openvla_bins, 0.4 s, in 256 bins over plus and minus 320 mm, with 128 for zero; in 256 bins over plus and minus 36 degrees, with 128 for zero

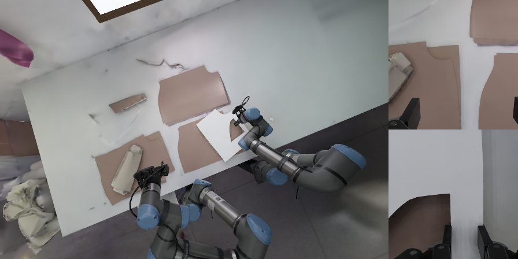R 350 -66 1210, 0 9 100, 79 -62 5, 26. L -207 190 800, -17 -37 91, 93 -37 2, 88. Camera 1238, 0 -8 -100

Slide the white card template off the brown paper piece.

128 128 127 128 128 130 0 128 128 128 128 128 128 255
